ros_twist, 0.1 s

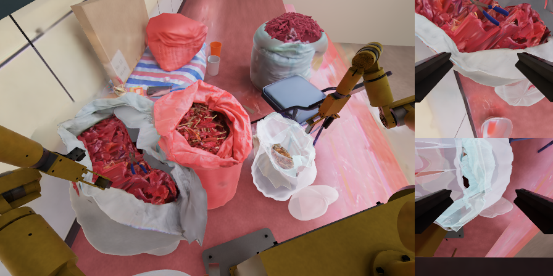R 426 -466 584, -2 1 -100, 1 -100 -1, 91. L 364 470 793, 26 -4 -97, -61 -78 -13, 91. Camera 21 229 1329, 57 -19 -80, -31 -95 0

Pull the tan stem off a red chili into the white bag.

right_twist: {linear: {x: -0.002, y: 0.029, z: 0.034}, angular: {x: 0.02, y: -0.15, z: 0.66}}
right_gripper: {position: 0.052}
left_twist: {linear: {x: 0.004, y: -0.035, z: 0.034}, angular: {x: -0.20, y: -0.09, z: -0.69}}
left_gripper: {position: 0.052}
